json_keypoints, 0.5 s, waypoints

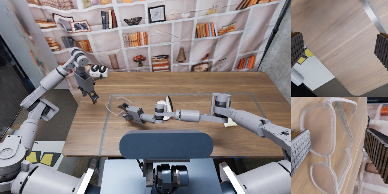R 536 178 53, 58 67 -47, 32 35 88, 60. L 535 354 171, 5 5 -100, -64 -77 -7, 75. Camera -147 36 917, 68 -1 -73, -1 -100 0
{"right": {"points": [466.5, 98.0, 109.6, 523.3, 164.0, 17.8, 548.5, 191.9, 88.2]}, "left": {"points": [529.0, 348.0, 291.1, 504.4, 317.4, 168.1, 565.0, 390.4, 174.6]}}

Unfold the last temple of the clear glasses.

{"right": {"points": [449.3, 81.3, 125.1, 505.1, 145.9, 30.5, 532.4, 176.2, 106.4]}, "left": {"points": [529.1, 347.9, 291.1, 503.8, 316.5, 168.0, 565.6, 390.9, 174.6]}}
